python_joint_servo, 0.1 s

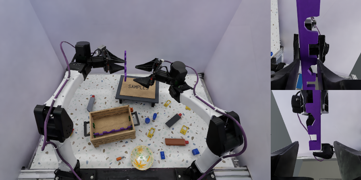R joints 20 98 77 25 -49 103, 386 -2 380, 36 93 5, -15 11 -98, 71. L joints -9 110 109 -16 61 -79, 445 67 384, 32 -94 -15, 13 -12 98, 32. Camera -110 21 871, 62 -2 -78, -2 -100 2
right.servo_j([0.354, 1.704, 1.336, 0.441, -0.850, 1.792])
right.gripper.move(0.071)
left.servo_j([-0.161, 1.923, 1.894, -0.286, 1.069, -1.377])
left.gripper.move(0.032)

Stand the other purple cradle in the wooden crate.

right.gripper.move(0.072)
left.servo_j([-0.161, 1.928, 1.891, -0.278, 1.072, -1.374])
left.gripper.move(0.000)
